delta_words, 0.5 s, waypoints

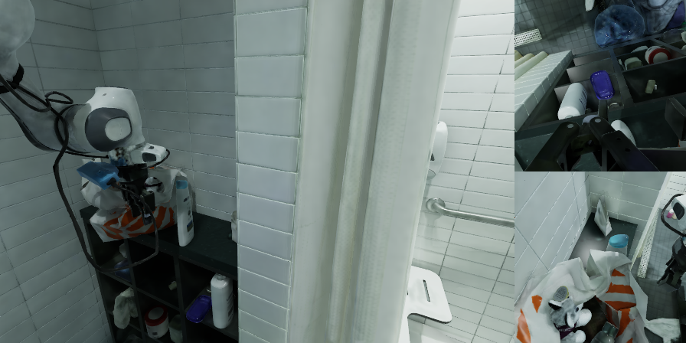R -316 348 607, 2 100 4, -78 -1 63, 55. Camera 502, 0 33 94, 100 -1 0

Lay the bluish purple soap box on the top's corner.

R right 52 down 204 near 20 tipaway 8 ccw 15 tipright 5 close 1
